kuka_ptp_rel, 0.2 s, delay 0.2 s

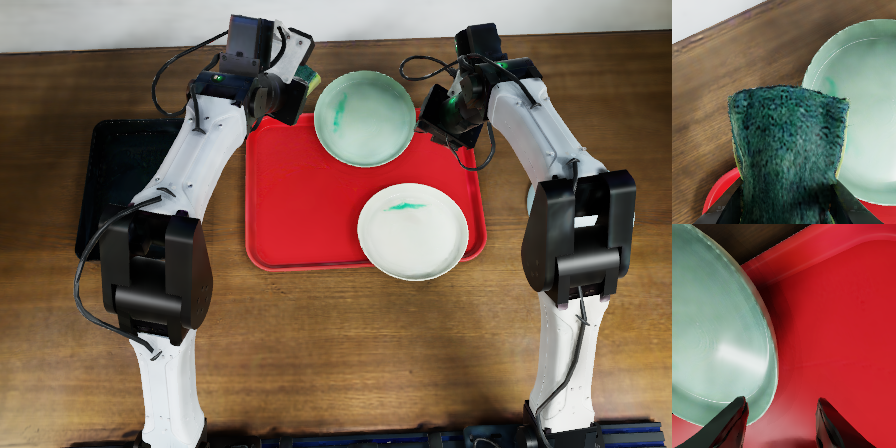R joints 7 132 110 -51 -17 36, 511 -137 72, 25 32 -91, -36 -84 -40, 32. L joints -14 125 108 -34 10 13, 553 90 140, 55 -31 -78, -48 -88 0, 35. Camera 24 33 901, 36 -1 -93, -4 -100 -1

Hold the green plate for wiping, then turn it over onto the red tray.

R: PTP_REL {A1 -0.04, A2 0.02, A3 0.05, A4 -0.01, A5 -0.06, A6 -0.05}
R: GRIP(33.6)
L: GRIP(28.5)
